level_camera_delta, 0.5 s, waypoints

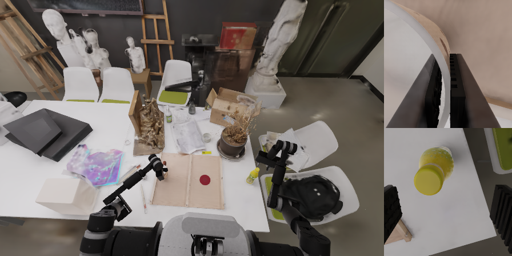R 536 1131 573, 1 100 0, 91 -1 -42, 61. L -197 1298 577, 12 99 3, 24 0 -97, 6. Camera 1410, 2 78 63, 100 -3 0

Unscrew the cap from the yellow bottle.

R498503501500500500489 L505495500501500499494
